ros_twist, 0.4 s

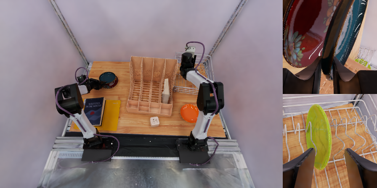R 576 -336 189, 85 -44 -28, -39 -89 23, 42. L 465 342 67, 76 -29 -58, 55 -18 82, 11. Camera -108 12 855, 51 2 -86, 2 -100 -1

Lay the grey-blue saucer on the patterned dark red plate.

right_twist: {linear: {x: 0.000, y: -0.001, z: 0.000}, angular: {x: 0.00, y: -0.01, z: -0.01}}
right_gripper: {position: 0.043}
left_twist: {linear: {x: 0.000, y: 0.001, z: -0.001}, angular: {x: 0.01, y: 0.00, z: 0.00}}
left_gripper: {position: 0.000}
